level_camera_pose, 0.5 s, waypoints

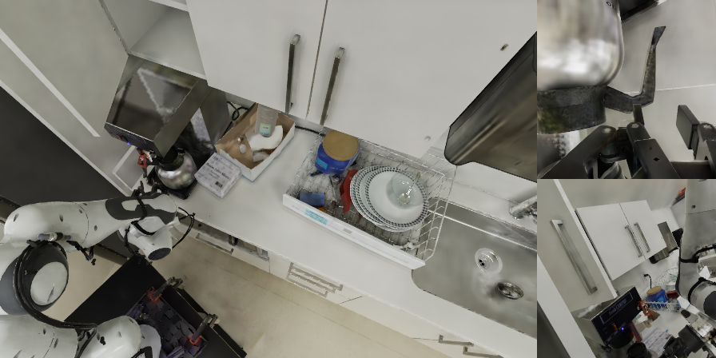R -479 1012 490, -39 31 87, -92 -15 -36, 36. Camera 1185, -1 89 45, 100 1 0
R380753372461531587408485464036

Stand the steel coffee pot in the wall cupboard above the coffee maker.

R380754371460532586408485463036
